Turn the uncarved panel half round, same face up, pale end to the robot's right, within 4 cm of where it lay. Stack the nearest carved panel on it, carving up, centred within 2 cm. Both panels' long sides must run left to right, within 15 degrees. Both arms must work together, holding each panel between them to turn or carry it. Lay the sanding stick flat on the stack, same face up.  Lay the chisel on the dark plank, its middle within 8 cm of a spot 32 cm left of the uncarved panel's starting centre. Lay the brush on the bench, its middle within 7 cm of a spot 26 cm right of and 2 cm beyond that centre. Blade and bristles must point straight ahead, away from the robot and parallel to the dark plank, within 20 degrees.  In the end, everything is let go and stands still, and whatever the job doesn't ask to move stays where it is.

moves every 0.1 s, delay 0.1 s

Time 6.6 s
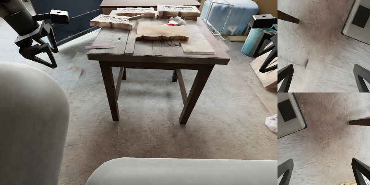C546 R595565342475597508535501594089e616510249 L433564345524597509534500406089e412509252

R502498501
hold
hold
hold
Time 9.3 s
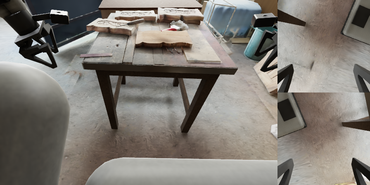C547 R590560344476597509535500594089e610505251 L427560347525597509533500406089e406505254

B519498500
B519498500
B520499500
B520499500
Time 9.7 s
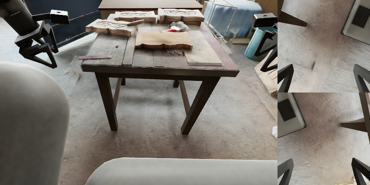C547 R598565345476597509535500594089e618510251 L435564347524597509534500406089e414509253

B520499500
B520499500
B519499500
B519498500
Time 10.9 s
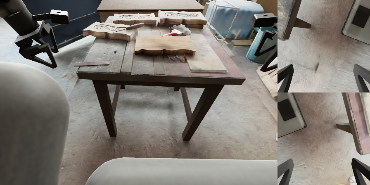C546 R597562345476597509536500593089e616508251 L433562349525597509533500405089e411507256

B519499500
B519498500
B519498500
B519498500
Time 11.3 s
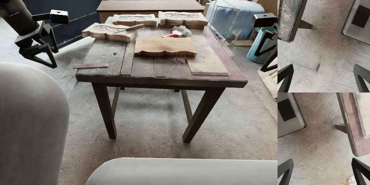C547 R598567345476597509535500594089e618513251 L435567348525597509533500406089e413512255

B519498500
B520499500
B520499500
B520499500
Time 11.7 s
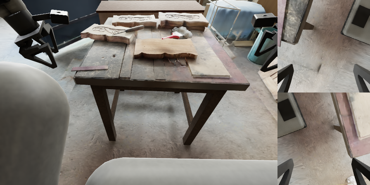C546 R602561347476597509535500594089e623506254 L439561349524597509534500406089e418506256

B520499500
B519499500
B519498500
B519498500
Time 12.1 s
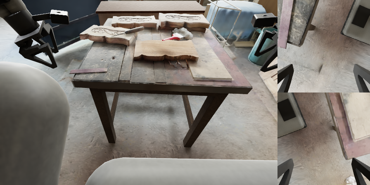C547 R596564343476597509535500594089e615509249 L433563346525597509533500406089e411508253

B519498500
B519499500
B519499500
B519499500
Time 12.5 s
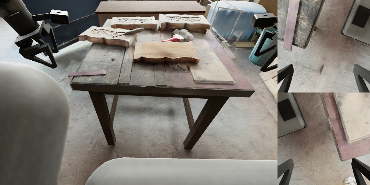C547 R594560345476597508534500594089e615505251 L431560345524597509535500406089e411505252

B520499500
B520499500
B520498500
B520498500
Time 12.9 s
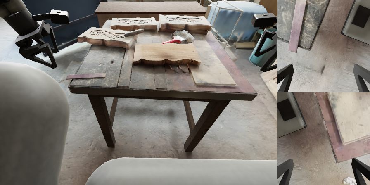C546 R596563343476597509536500593089e616508250 L433563347525597509533500406089e411507254

B519498500
B519499500
B519499500
B519499500
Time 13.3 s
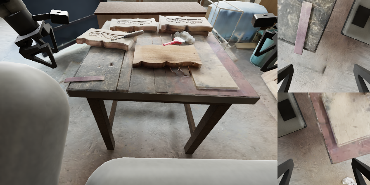C546 R596563345476597508534500594089e617509252 L433563347524597509534500406089e413508253

B519499500
B519499500
B519498500
B520498500
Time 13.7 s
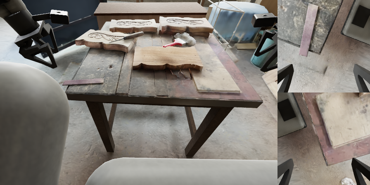C546 R595562341476597509535500594089e615508248 L432562343524597509534500406089e411507250

B520498500
B520498500
B520499500
B519499500
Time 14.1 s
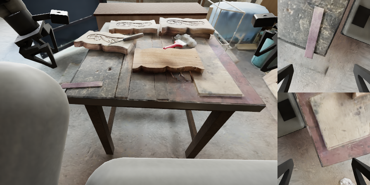C546 R596567344476597509536500593089e615512250 L433567347525597509533500406089e411511254

B519499500
B519499500
B519499500
B519498500
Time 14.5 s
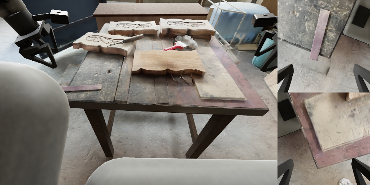C546 R596565342476597509537500593089e614511249 L433565348525597509532500405089e410510255

B519498500
B519498500
B520499500
B520499500
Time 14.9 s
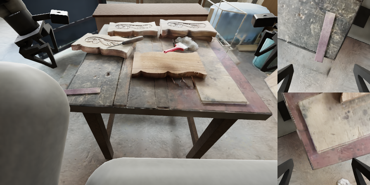C547 R595560343476597509536500593089e614506249 L432560347525597509532500405089e409505254

B520499500
B519499500
B519499500
B519498500
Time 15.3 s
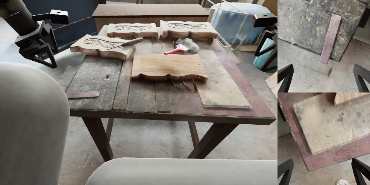C546 R595561342476597509536500593089e614507249 L432561346525597509533500405089e410506253

B519498500
B520498500
B520499500
B520499500
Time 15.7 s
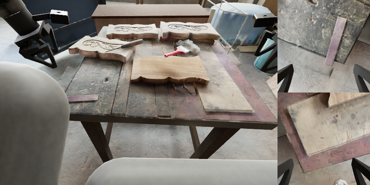C547 R596562344476597509536500593089e616507250 L433562347525597509533500406089e411507254

B519499500
B519499501
B519499500
B519498500
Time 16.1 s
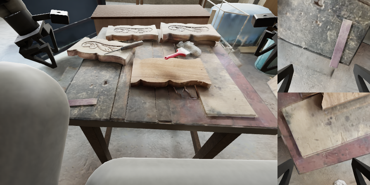C546 R598563343476597509536500593089e617509250 L435563348525597509532500405089e412508255

B519498500
B519498500
B519498500
B520499500
